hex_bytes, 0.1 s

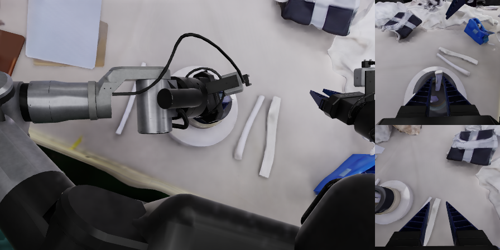R 570 642 208, -13 77 62, 98 3 17, 44. L 310 693 185, 81 55 21, 26 -2 -97, 30. Camera 849, 28 95 15, 96 -29 0

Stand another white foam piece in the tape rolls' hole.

7D17E48477D179786D91D8057E97308087FD7FFB2F
